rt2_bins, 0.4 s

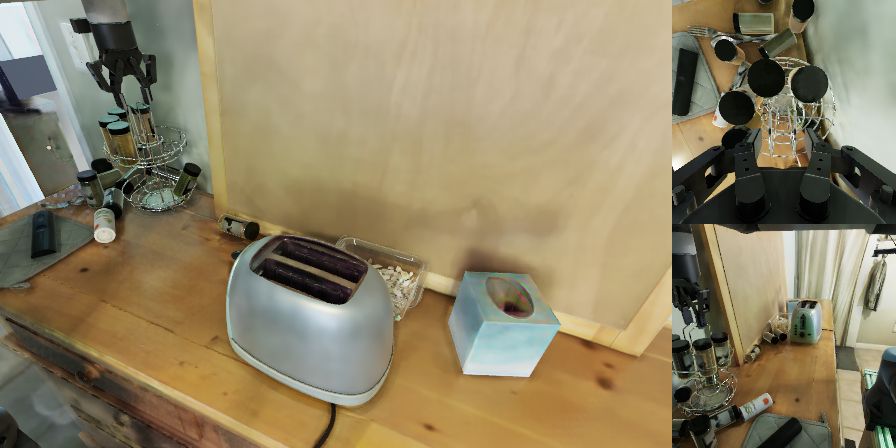R 568 194 277, 4 -1 -100, 98 -21 4, 46. Camera 35 -561 526, 75 34 -57, 44 -90 5

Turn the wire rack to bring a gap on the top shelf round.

0 128 128 126 128 128 121 149
